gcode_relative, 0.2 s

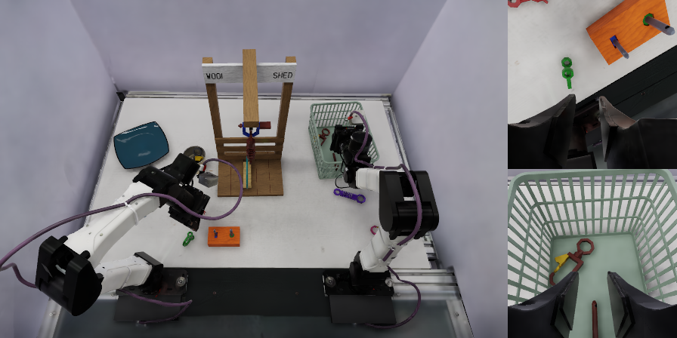R 475 -296 110, 96 1 -28, 2 -100 0, 30. L 146 184 116, 7 -27 -96, -50 -84 20, 25. Camera -165 14 956, 51 -1 -86, 0 -100 1

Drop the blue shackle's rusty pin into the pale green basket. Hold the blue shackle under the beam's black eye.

T1 G91 G1 X-3.1 Y0.1 Z11.2 A-0.5 B0.3 C0.1 S31.2
T2 G91 G1 X23.5 Y-27.3 Z42.0 A-11.5 B-5.0 C-0.6 S26.1
